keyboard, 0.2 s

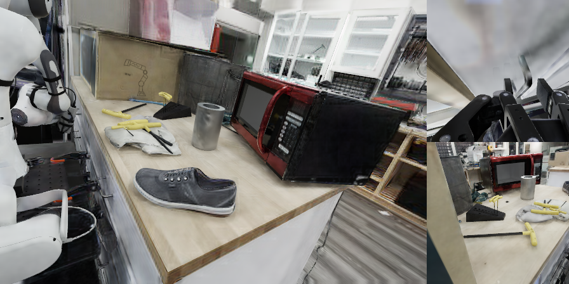R -713 426 1134, 3 19 98, -23 96 -18, 35. Camera 311, 7 37 93, 98 -19 0

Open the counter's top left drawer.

> w1
